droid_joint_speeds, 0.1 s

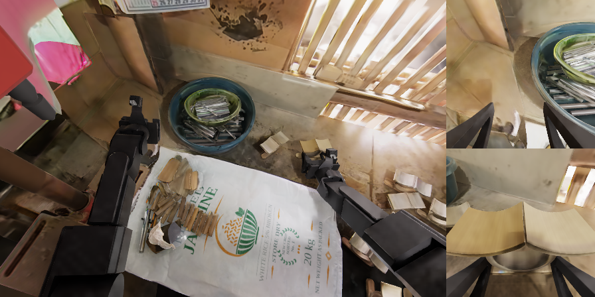R joints -12 24 33 -45 -37 -1 -23, 576 -320 63, 95 7 -31, 7 -100 1, 67. L joints 6 -8 0 85 1 -1 -33, 613 265 214, 85 6 -52, -1 -99 -13, 57. Torso joints 60. Base. Camera 218 24 726, 50 -1 -87, 0 -100 1

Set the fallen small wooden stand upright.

[-0.07, -0.07, 0.00, 0.26, 0.00, 0.08, -0.13, 0.74, 0.00, 0.00, 0.00, 0.00, 0.00, 0.00, 0.00, 0.42, 0.000, 0.000, 0.000, 0.00]
